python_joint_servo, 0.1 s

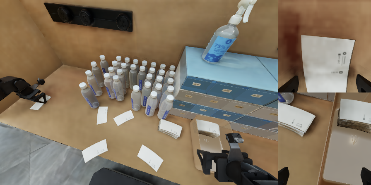R joints -27 61 13 -129 -62 -28 88, 489 -314 146, 56 14 -82, 25 -97 0, 94. L joints 86 -64 -112 35 101 -30 -72, 538 660 18, 0 1 -100, 2 -100 -1, 75. Torso joints 120. Base. Camera 363 -52 571, 61 15 -78, 27 -96 3
right.servo_j([-0.472, 1.061, 0.224, -2.260, -1.083, -0.484, 1.540])
right.gripper.move(0.094)
left.servo_j([1.508, -1.119, -1.958, 0.607, 1.764, -0.516, -1.252])
left.gripper.move(0.075)
torso.move(0.120)
base.move(0.000, 0.000, 0.000)

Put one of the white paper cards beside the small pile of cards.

right.gripper.move(0.095)
left.servo_j([1.513, -1.121, -1.958, 0.631, 1.752, -0.511, -1.271])
left.gripper.move(0.076)
